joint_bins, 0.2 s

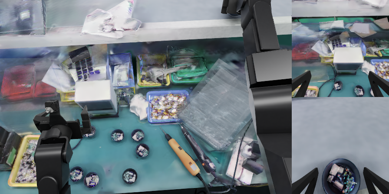R joints -73 15 16 -30 -18 -5 48, 778 -359 482, 80 -16 -58, -20 -98 1, 79. L joints 3 -5 2 121 5 0 -54, 442 228 374, 94 0 -35, 0 -100 -1, 99. Camera 111 13 940, 54 -4 -84, -7 -100 0

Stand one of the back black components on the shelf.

131 130 127 116 128 126 136 203 128 128 128 128 128 128 128 253
